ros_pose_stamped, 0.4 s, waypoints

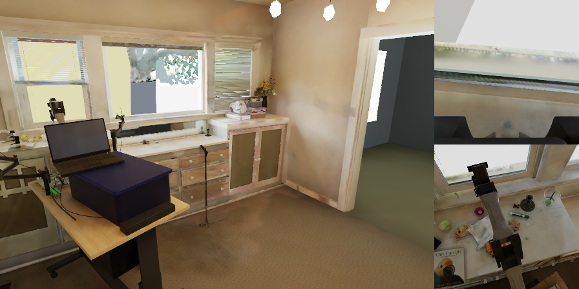R 622 -129 136, 74 -16 -65, -20 -98 0, 31. Camera -2247 705 617, 64 -72 -27, -75 -67 0
pose: {position: {x: 0.6217, y: -0.1285, z: 0.1359}, orientation: {x: 0.904, y: -0.091, z: 0.416, w: 0.044}}
gripper: {position: 0.0311}

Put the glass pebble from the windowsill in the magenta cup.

pose: {position: {x: 0.6376, y: -0.1340, z: 0.1066}, orientation: {x: 0.905, y: -0.092, z: 0.413, w: 0.045}}
gripper: {position: 0.0314}
